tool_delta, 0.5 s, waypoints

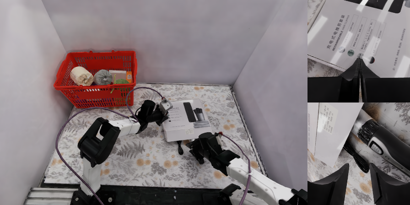R 211 800 325, -13 77 62, 51 59 -62, 38. L 94 777 498, 80 39 45, 48 2 -88, 0. Camera 858, 2 79 62, 100 -2 0

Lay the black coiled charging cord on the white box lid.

R477462516493505408502 L491503498499497499500
